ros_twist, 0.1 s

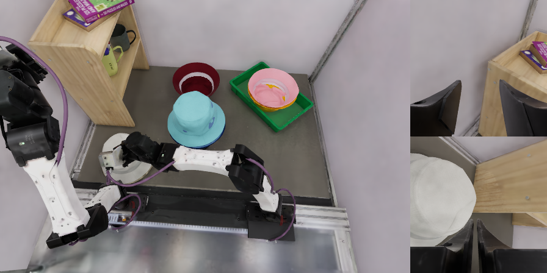R 178 281 211, 28 88 -39, 64 14 76, 4. L 216 451 570, 73 66 19, 66 -75 9, 50. Camera -164 -47 958, 47 3 -88, 7 -100 0

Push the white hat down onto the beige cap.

right_twist: {linear: {x: 0.012, y: 0.097, z: -0.013}, angular: {x: 0.04, y: -0.04, z: 0.01}}
right_gripper: {position: 0.000}
left_twist: {linear: {x: 0.000, y: 0.000, z: 0.000}, angular: {x: 0.00, y: 0.00, z: 0.00}}
left_gripper: {position: 0.050}
